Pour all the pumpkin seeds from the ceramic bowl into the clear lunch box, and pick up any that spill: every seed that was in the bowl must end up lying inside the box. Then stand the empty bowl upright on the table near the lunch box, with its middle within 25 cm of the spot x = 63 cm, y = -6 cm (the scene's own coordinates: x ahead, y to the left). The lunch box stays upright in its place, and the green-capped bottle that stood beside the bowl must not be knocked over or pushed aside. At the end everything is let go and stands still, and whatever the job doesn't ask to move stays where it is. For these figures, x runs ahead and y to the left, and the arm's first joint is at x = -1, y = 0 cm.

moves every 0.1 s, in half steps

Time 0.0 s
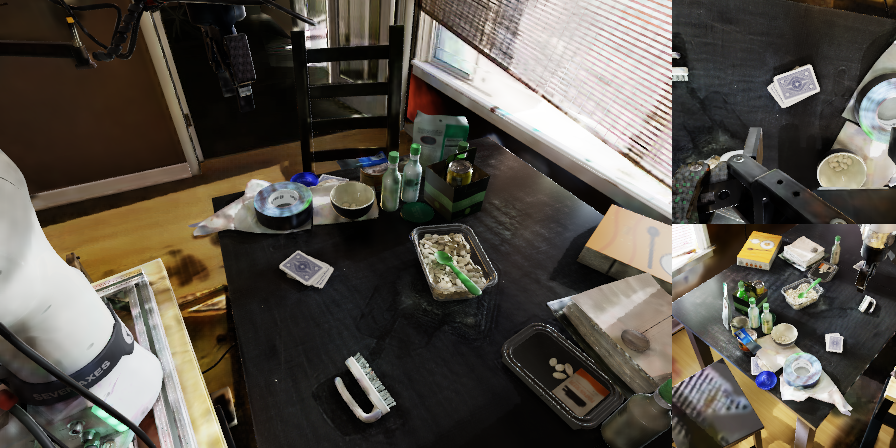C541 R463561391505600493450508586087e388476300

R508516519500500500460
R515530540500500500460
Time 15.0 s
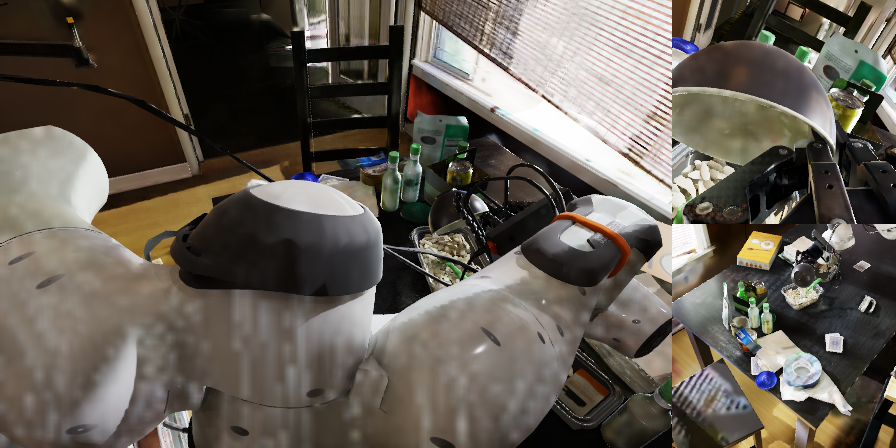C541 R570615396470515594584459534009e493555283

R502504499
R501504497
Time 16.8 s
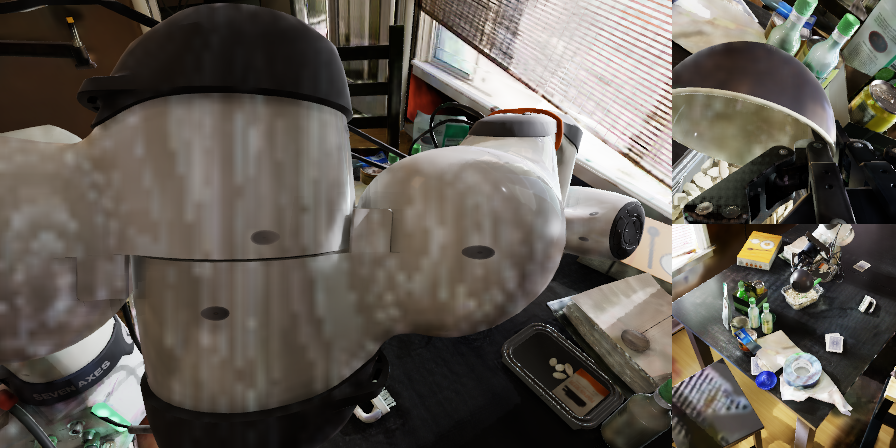C541 R560615404474551582575457550009e490530286

R428522489435496465491
R432522489437496464491
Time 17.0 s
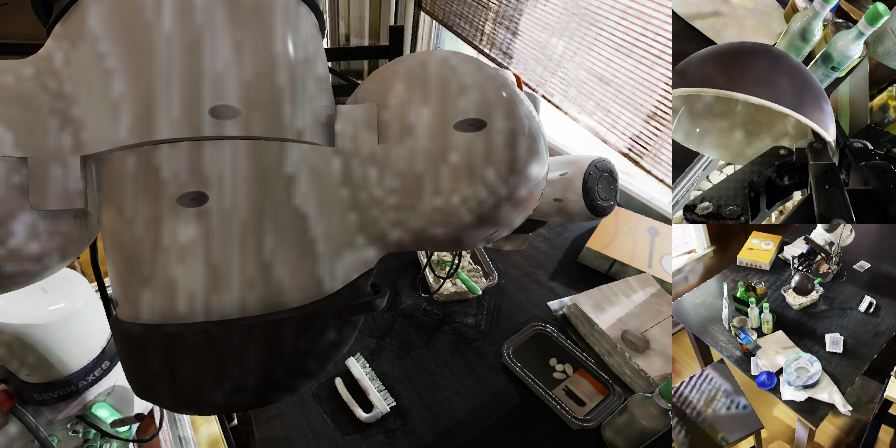C541 R555617405477563574571459557009e489521290

R438520486437496464491
R441518484438496461491
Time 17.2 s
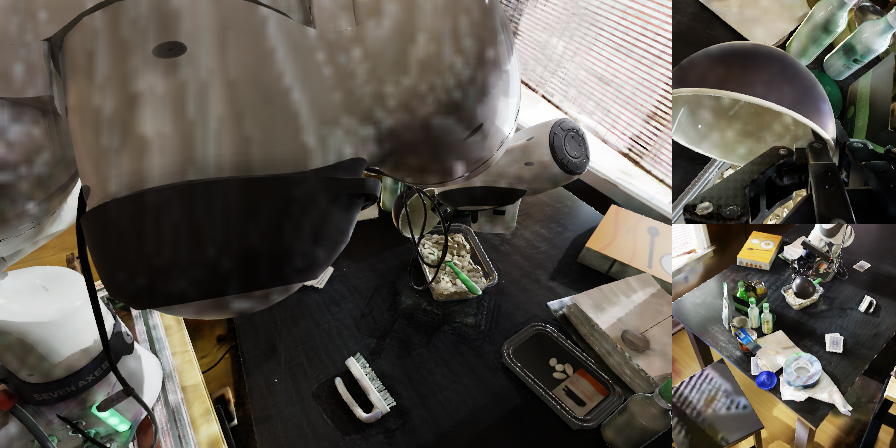C541 R552618406480571567569461562009e487514294

R445516482438496461491
R449514482439496460491
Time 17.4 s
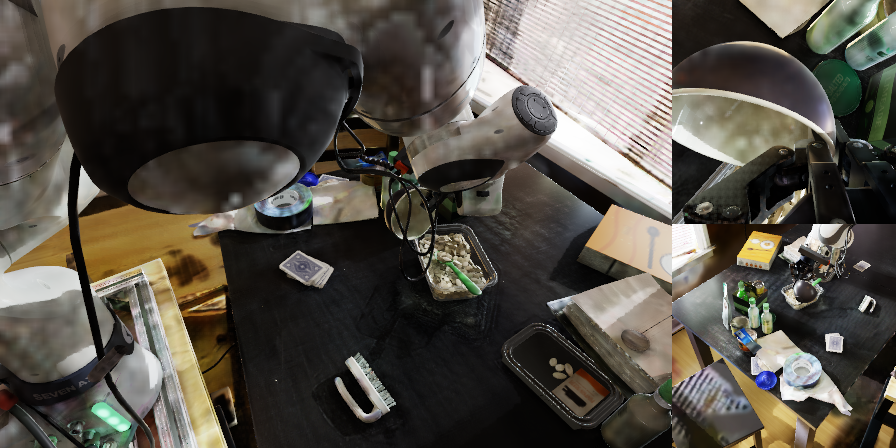C541 R547621407486583553564467569009e483505304

R451512481441496459491
R455510481444496460491
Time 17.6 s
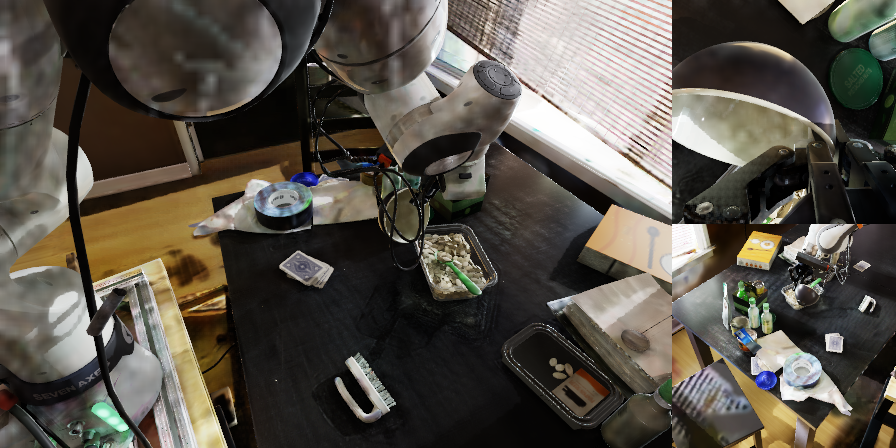C541 R544623407492591541561472574009e479499313

R458508482444496460491
R461508483447494461491
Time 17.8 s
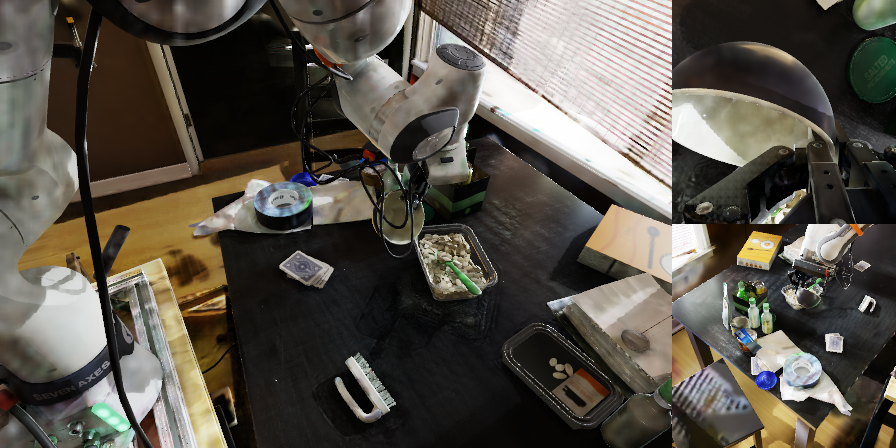C541 R542624407498595530559477578009e475495321

R461508487449494462491
R462512489452494462491
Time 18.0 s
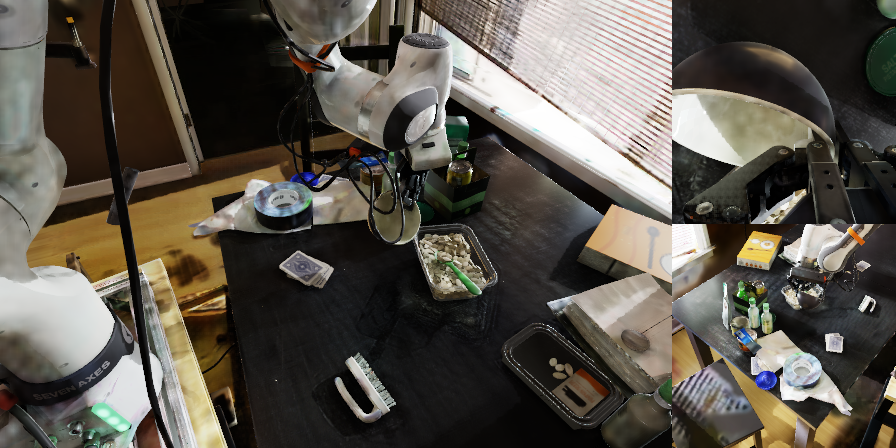C541 R539625408508599513556484582009e469491331

R464518488451492465491
R464524483450492468491
